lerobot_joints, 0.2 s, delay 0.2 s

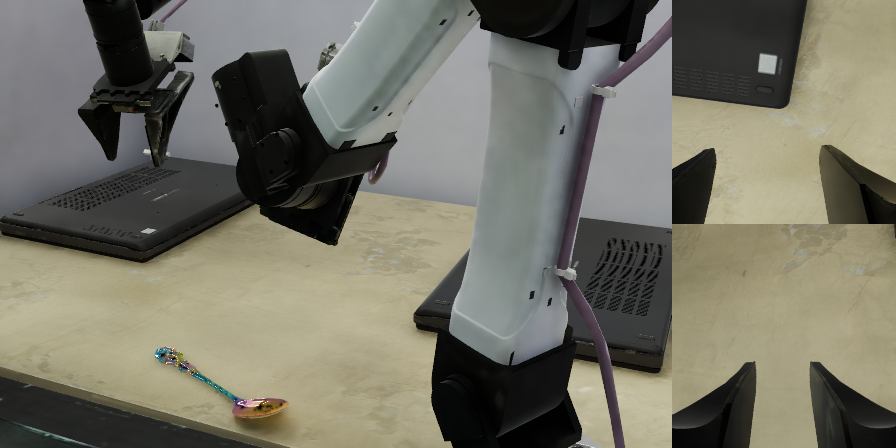R joints 65 83 37 16 52 42, 263 -30 130, 94 14 -32, 5 -96 -28, 32. L joints -5 97 83 -53 -5 -12, 366 277 143, 38 5 -93, 14 -99 0, 60. Camera -503 -410 418, 85 40 -33, 43 -90 0
{"right_j1.pos": 64.9, "right_j2.pos": 83.4, "right_j3.pos": 37.3, "right_j4.pos": 15.7, "right_j5.pos": 51.7, "right_j6.pos": 41.6, "right_grip.pos": 36, "left_j1.pos": -5.0, "left_j2.pos": 97.3, "left_j3.pos": 82.8, "left_j4.pos": -53.2, "left_j5.pos": -4.8, "left_j6.pos": -12.2, "left_grip.pos": 68}

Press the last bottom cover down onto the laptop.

{"right_j1.pos": 64.9, "right_j2.pos": 83.4, "right_j3.pos": 37.3, "right_j4.pos": 15.7, "right_j5.pos": 51.7, "right_j6.pos": 41.6, "right_grip.pos": 36, "left_j1.pos": -5.7, "left_j2.pos": 94.2, "left_j3.pos": 82.7, "left_j4.pos": -54.6, "left_j5.pos": -5.7, "left_j6.pos": -13.2, "left_grip.pos": 68}
